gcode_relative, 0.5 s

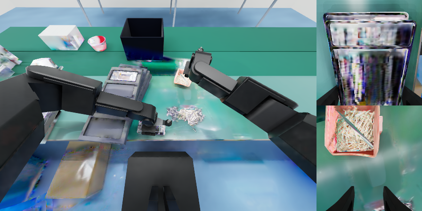R 636 -166 167, 39 -12 -91, -30 -95 -1, 34. L 386 64 31, -1 1 -100, -100 10 1, 73. Base. Camera 217 23 573, 49 0 -87, 0 -100 0

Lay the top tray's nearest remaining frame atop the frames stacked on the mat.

T1 G91 G1 X0.0 Y0.0 Z0.0 A0.0 B0.0 C0.0 S34.3
T2 G91 G1 X2.5 Y-6.0 Z-0.2 A-0.5 B-0.2 C0.2 S62.4
